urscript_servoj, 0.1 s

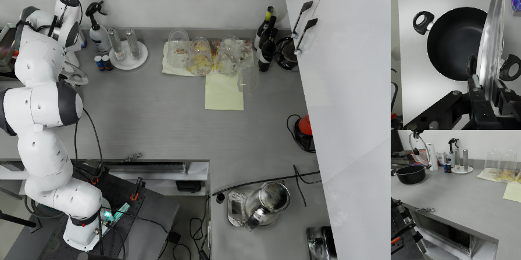R joints 3 14 26 -104 22 114 98, 497 367 346, -24 39 -89, 96 23 -16, 16. Camera -71 -490 1360, 42 16 -89, 36 -93 0
servoj([0.0514, 0.2518, 0.4582, -1.8221, 0.3871, 1.9883, 1.7047])
rq_move(209)

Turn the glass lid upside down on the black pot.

servoj([0.0061, 0.2138, 0.4949, -1.8544, 0.3825, 1.9746, 1.2156])
rq_move(255)
